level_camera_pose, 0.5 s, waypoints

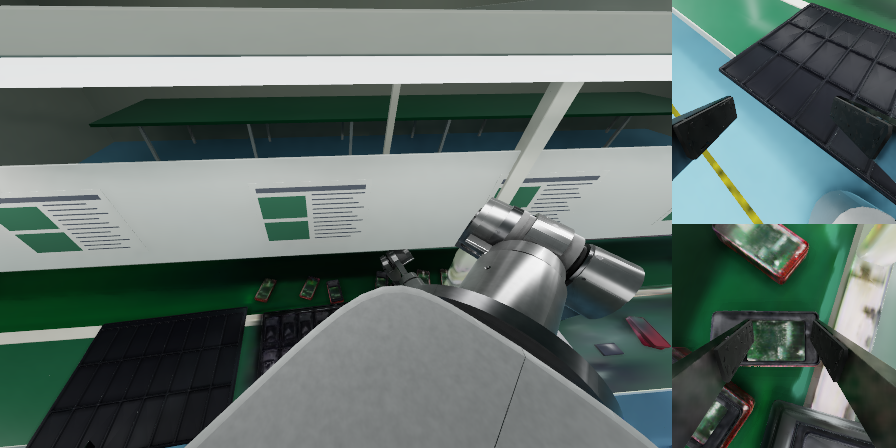R 326 918 590, 46 87 19, 40 0 -92, 57. L -684 844 31, -52 69 51, 69 -1 72, 94. Base. Head -45 41. Camera 942, 0 66 75, 100 0 0
R581729397546587519540500408057 L329711258448569551569499572094 B500500500 E500500

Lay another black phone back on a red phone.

R582731397546587520540500408054 E501500
